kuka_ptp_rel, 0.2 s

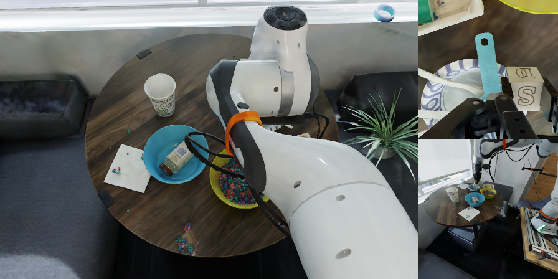R joints -46 35 46 -88 -25 116 4, 695 -122 123, 7 2 -100, 1 100 2, 29. Camera 275 -13 796, 46 1 -89, 1 -100 0

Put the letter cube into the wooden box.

PTP_REL {A1 -4.59, A2 -2.04, A3 1.32, A4 -3.06, A5 1.97, A6 1.33, A7 -7.18}
GRIP(0.3)
